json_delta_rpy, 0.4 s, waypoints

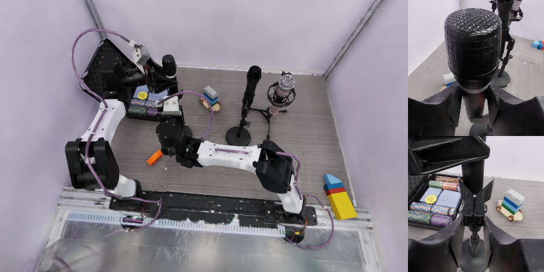R 297 168 254, 99 10 -1, 10 -99 2, 27. L 371 176 324, 36 -93 2, -93 -35 5, 34. Camera -165 33 912, 47 2 -88, 7 -100 1

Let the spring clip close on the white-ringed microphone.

{"right": {"position": {"x": 0.1, "y": 0.2, "z": 0.0}, "rotation": {"roll": 0.1, "pitch": 0.0, "yaw": 0.0}, "grip": 0.00}, "left": {"position": {"x": -3.2, "y": -3.0, "z": -11.1}, "rotation": {"roll": 0.6, "pitch": -2.6, "yaw": -0.5}, "grip": 0.00}}
